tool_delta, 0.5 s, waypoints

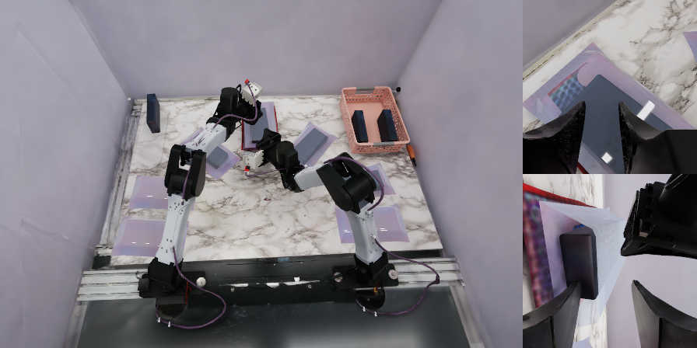R 24 879 650, -60 19 78, -1 -97 24, 53. L -5 866 773, 65 32 69, 73 2 -69, 33. Camera 959, 1 87 49, 100 -1 0

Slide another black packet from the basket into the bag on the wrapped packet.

R490500514502500499499 L484502500500494497501
